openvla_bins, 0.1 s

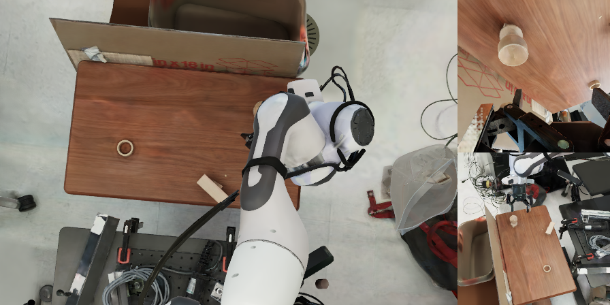R 58 -73 1273, -53 -8 85, -53 81 -25, 88. Camera 1411, 0 -10 -99

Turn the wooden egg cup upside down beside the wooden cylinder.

136 126 137 136 125 125 255
